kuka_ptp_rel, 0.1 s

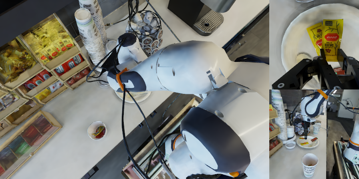R joints -8 1 2 -148 5 147 152, 435 -42 63, -3 5 -100, 29 -95 -6, 28. Camera 176 153 882, 23 -21 -95, -68 -74 0

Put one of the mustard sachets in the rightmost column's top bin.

PTP_REL {A1 0.98, A2 -0.86, A3 0.09, A4 1.00, A5 -0.83, A6 -1.96, A7 -6.36}
GRIP(0.4)
